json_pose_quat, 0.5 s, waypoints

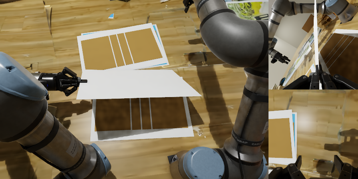R 714 -481 203, 0 13 -99, 1 -99 -13, 80. L 422 116 170, -12 -98 -15, -57 19 -80, 4. Camera 0 -7 852, 45 -11 -89, -21 -98 1
{"right": {"position": [0.714, -0.481, 0.203], "rotation": [0.063, -0.998, -0.006, -0.001], "gripper": 0.080}, "left": {"position": [0.422, 0.116, 0.170], "rotation": [0.238, 0.192, -0.734, 0.607], "gripper": 0.004}}

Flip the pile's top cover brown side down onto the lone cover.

{"right": {"position": [0.714, -0.481, 0.202]}, "left": {"position": [0.403, 0.135, 0.107], "rotation": [0.113, 0.020, -0.733, 0.670], "gripper": 0.000}}
